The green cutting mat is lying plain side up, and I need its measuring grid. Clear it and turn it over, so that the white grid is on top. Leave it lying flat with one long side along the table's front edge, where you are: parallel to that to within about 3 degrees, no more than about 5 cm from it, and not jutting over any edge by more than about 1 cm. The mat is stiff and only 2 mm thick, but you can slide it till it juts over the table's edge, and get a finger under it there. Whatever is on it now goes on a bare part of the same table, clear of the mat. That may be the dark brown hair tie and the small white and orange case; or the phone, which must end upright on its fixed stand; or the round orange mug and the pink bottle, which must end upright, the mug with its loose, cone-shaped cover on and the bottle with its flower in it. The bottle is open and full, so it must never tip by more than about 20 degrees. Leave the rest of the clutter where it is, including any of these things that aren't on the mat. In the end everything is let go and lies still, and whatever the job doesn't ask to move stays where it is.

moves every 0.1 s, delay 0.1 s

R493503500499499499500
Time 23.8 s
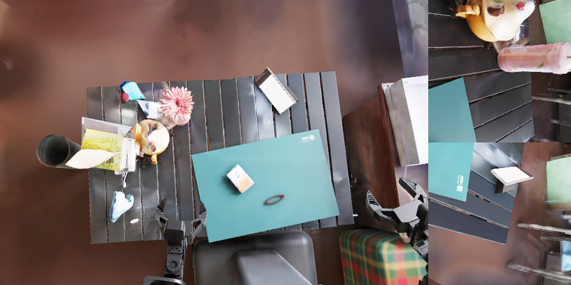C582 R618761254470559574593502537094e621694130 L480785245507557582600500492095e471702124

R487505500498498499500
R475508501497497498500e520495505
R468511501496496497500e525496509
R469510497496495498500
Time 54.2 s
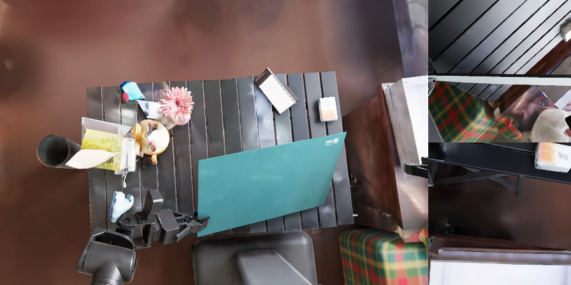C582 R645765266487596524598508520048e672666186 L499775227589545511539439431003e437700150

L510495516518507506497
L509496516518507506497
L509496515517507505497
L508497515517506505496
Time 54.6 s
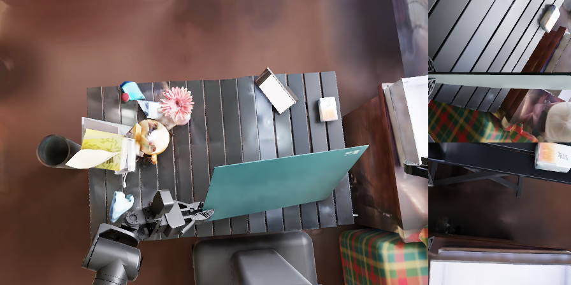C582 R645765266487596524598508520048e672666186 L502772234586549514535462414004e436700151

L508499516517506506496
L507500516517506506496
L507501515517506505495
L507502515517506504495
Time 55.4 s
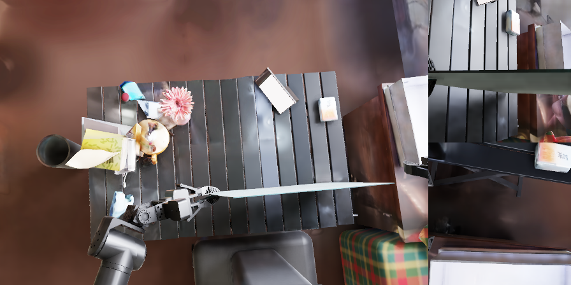C582 R645765266487596524598508520048e672666186 L506770247583551523518515403005e438704157

L506504515517506503500
L507504514517507503500
L506505514517507503500
L505505514517507502500
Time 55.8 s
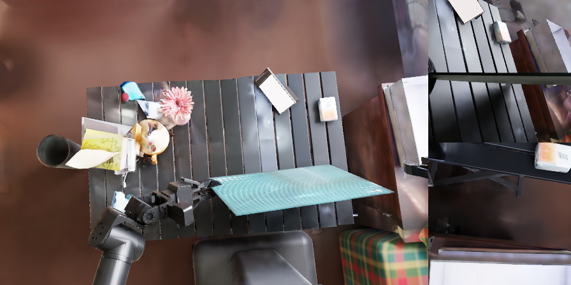C582 R645765266487596524598508520048e672666186 L507772253582550528507540409003e440708163

L505507514517506502497
L505507514517506502497
L504507514517507502497
L503508514517507502497
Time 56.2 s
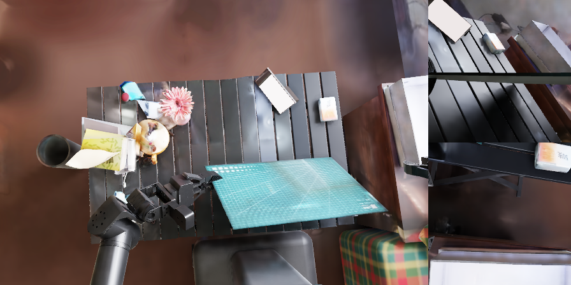C582 R645765266487596524598508520048e672666186 L508775258583545533496563422003e443711171

L503508515517507501498
L503508514517507501498
L502508515517507501498
L502508515517507501498
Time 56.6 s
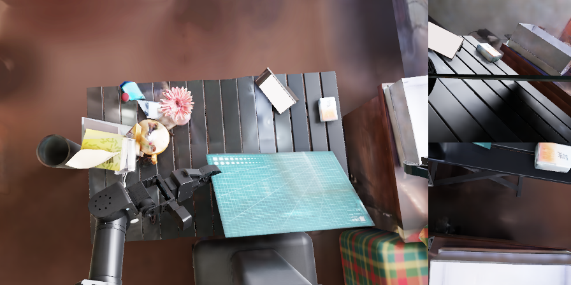C582 R645765266487596524598508520048e672666186 L507779264585539535487581442002e445712182

L502508515518507501498
L502508513518507501498
L502509510517507501498
L503509508515506501498
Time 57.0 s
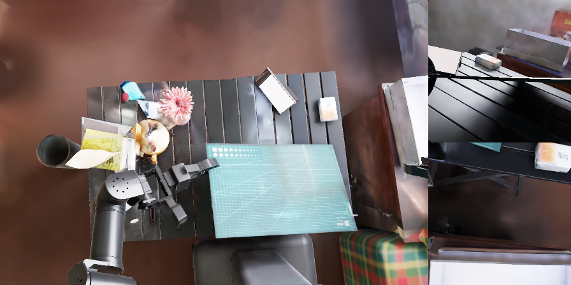C582 R645765266487596524598508520048e672666186 L506783269587532537480592467002e446711193

L504507504509505500498
L503506502507504500498
L503506502508504500498
L503506501508504500498
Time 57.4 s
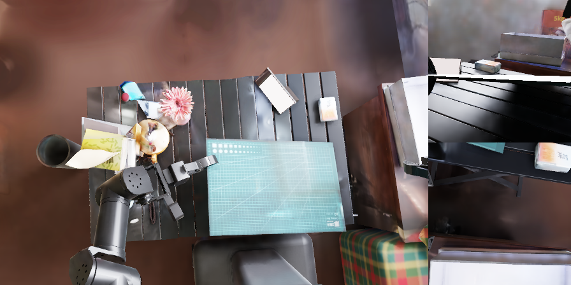C582 R645765266487596524598508520048e672666186 L505786272589527536477596483002e448710199

L503506501507504500498
L503504500504503500498
L503505499504503500498
L502506500506503500498
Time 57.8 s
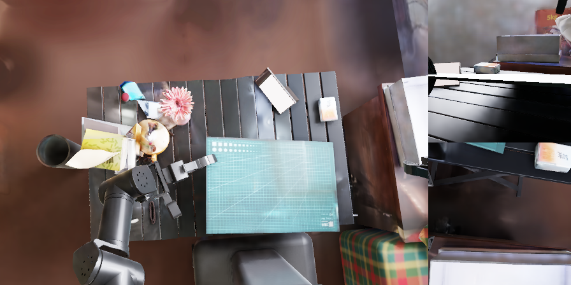C582 R645765266487596524598508520048e672666186 L505788273590524536477597494002e450710202

L503504499504502500498
L503502498
L503501497
L503501497
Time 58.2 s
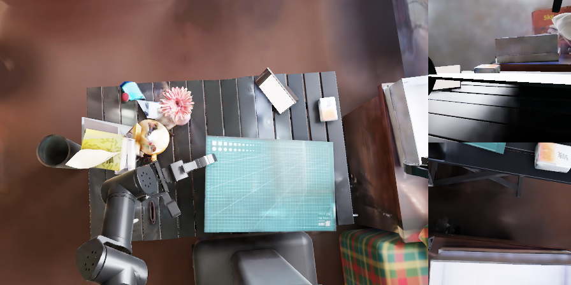C582 R645765266487596524598508520048e672666186 L505789273591523536476597499002e452710204

L503501497
L503501497
L503501497
L502501498
L502501499
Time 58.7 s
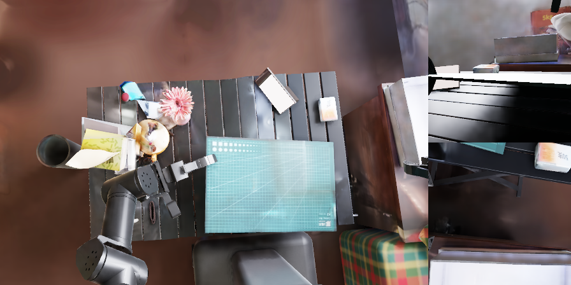C582 R645765266487596524598508520048e672666186 L505789273591522535476597499002e452710204

hold
hold
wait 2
L499499499
L499499499500500499498
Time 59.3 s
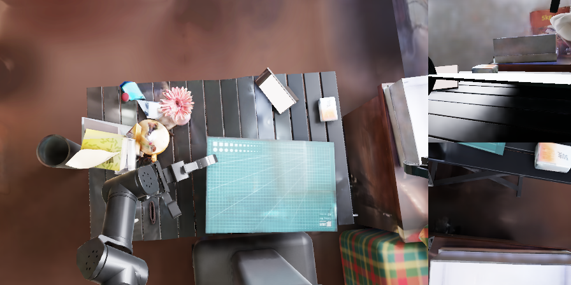C582 R645765266487596524598508520048e672666186 L505789273591522535476597499002e452710204

L498498499501499497498
L498497500501499497498
L499496502501498498498
L500496503501497498498
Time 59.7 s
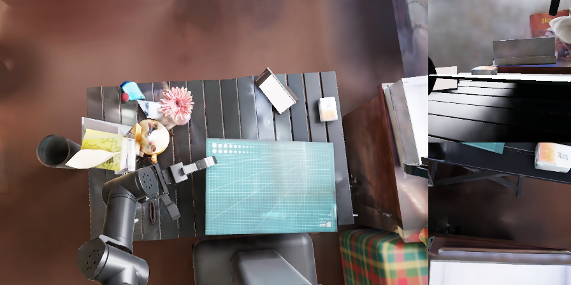C582 R645765266487596524598508520048e672666186 L505789272591521535478598499002e452710204

L500497504501496498498
L498496506501495499498
L498496506502495499498
L497497505502496498498
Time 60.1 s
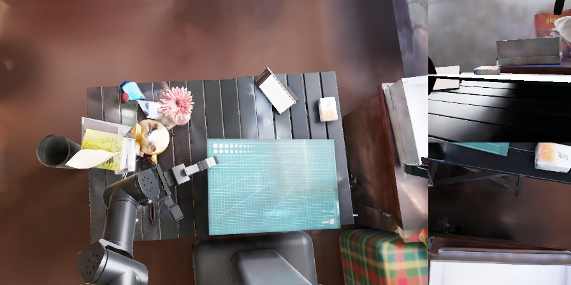C582 R645765266487596524598508520048e672666186 L506789272590520538479598498002e452711202

L498500505501497499498
L498502506
L498503506
L498502505
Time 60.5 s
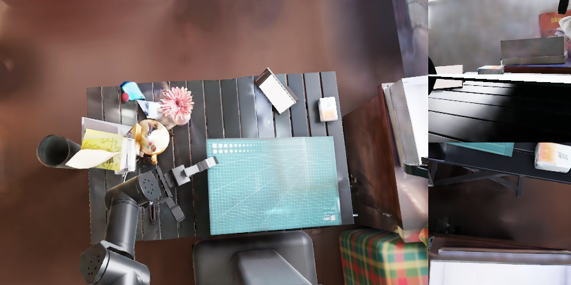C582 R645765266487596524598508520048e672666186 L505791272589520541479598498002e453712201

L499502503
L499504503
L499503503
L499501503
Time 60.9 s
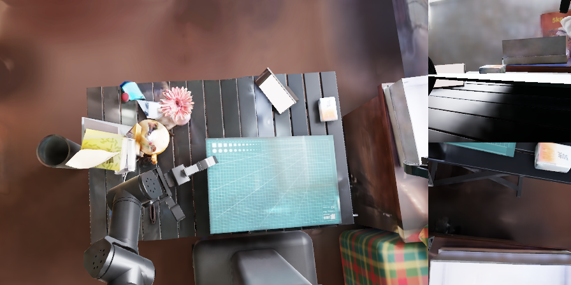C582 R645765266487596524598508520048e672666186 L505792272589519541480598499002e455712204

L499500502
L499500502
L499499502
L499499502
hold
